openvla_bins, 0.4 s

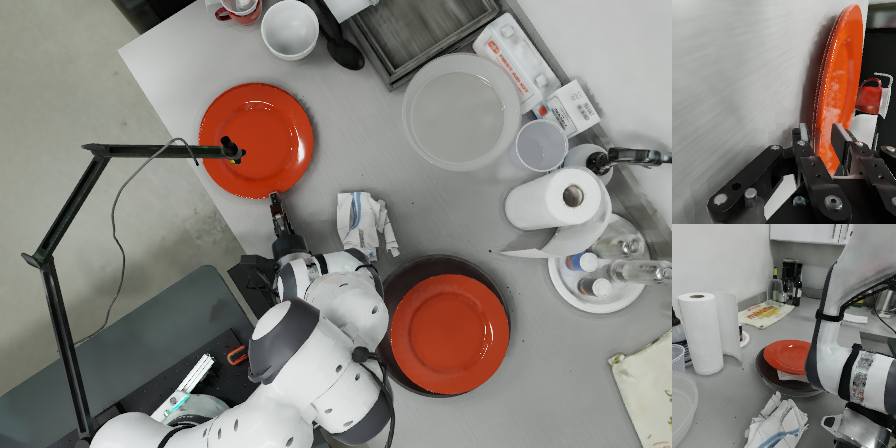R -135 -51 1445, -27 -80 53, -15 -51 -85, 24. Camera 1473, 0 -5 -100

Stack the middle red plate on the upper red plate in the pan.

126 122 129 128 128 128 73
